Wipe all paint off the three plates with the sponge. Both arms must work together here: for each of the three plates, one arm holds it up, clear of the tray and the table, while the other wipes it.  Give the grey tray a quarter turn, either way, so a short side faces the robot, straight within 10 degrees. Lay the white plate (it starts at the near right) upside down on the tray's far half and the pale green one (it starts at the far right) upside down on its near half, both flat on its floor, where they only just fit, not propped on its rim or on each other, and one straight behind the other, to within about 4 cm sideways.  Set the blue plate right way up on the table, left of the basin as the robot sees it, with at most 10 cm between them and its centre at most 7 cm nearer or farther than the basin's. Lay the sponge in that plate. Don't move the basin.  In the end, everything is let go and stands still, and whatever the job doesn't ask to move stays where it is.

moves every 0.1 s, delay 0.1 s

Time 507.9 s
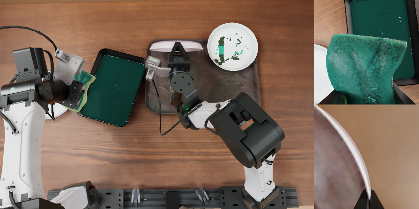C573 R512688360498502600499400502011 L439682321517590541593500463045

R499499480493503500540
R502491479493503503519
R504489483493503504509
R504491484493503505500
R502498485492503505500
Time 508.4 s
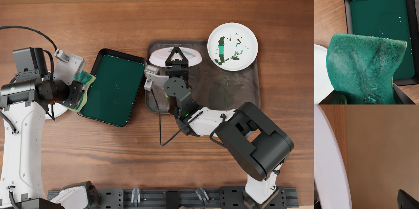C573 R511692353500517599495402517059 L439682321517590541593500463045

R502506485491502505500
R502512485490502505500
R502514485489502505500
R500515486488502505500
R498514487488501506500
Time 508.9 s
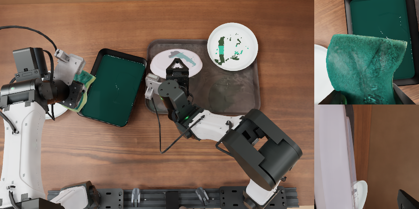C573 R512702346503536593494407536059 L439682321517590541593500463045

R496514490488501507500
R493514493488500507500
R490514496488500508500
R488515499488500508500
R489521500486500507500
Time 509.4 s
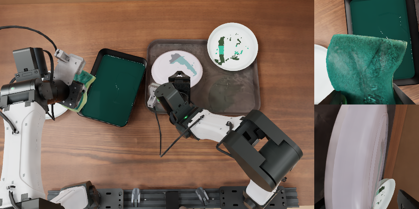C573 R514713340505555583495417555059 L439682321517590541593500463045

R491529500484500506500
R491520493489500505500
R493508487494500505500
R495498482498500504500
R497496476
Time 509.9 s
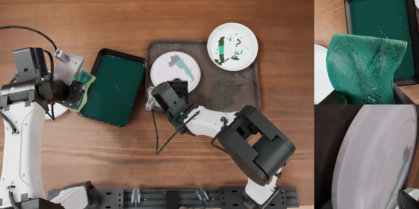C573 R513722336503567574498426567059 L439682321517590541593500463045

R498470478500501503500
R500446484501502504500
R506439497502511512500
R509443508503518520500
R515459515501527527500
